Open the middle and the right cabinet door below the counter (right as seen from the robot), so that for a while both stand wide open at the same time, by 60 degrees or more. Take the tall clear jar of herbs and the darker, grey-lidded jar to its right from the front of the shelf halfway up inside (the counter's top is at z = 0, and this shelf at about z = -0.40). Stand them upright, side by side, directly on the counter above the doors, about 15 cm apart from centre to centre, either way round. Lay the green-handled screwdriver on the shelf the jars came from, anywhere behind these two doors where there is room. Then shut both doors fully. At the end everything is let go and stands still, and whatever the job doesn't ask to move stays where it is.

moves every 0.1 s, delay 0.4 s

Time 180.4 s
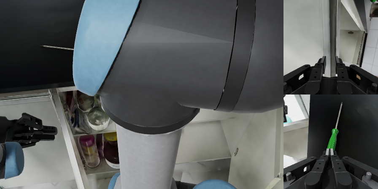C552 R485650415442581496495500600001 L441681355586547521544412517019

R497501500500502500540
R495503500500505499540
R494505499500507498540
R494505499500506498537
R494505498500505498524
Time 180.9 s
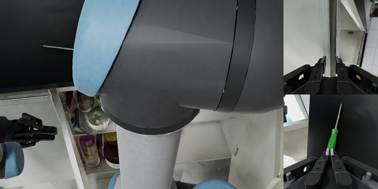C552 R485650415442581497495500600002 L441681355586547521544412517019

R495505498500504499512
R495505498499504499500
R496505498499504499500
R496504498499504498500
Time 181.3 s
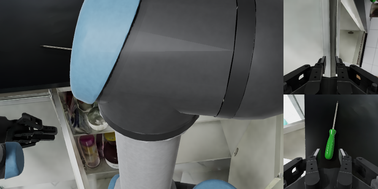C552 R483651415443582501502500600046 L441681355586547521544412517019

R497505498500503498500
R497504498
R497504498500502500500
R497504498
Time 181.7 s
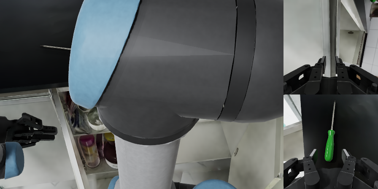C552 R482652415444583504508500600052 L441681355586547521544412517019

R497504498499502499500
R497503498499502499500
R497504498499503499500
R497504499
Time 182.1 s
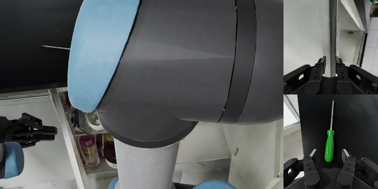C552 R481653415445583506511500599052 L441681355586547521544412517019

R497504499500502499500
R498504498
R498504498500502499500
R497504498499502499500
